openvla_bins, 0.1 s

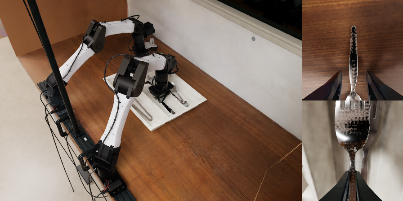R 47 -1 1357, 0 69 72, 82 -42 40, 9. L -48 -231 1637, 13 67 73, 50 60 -63, 33. Camera 987, -1 -72 -70

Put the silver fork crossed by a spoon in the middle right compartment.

128 129 128 128 128 128 13 128 128 128 128 128 128 92
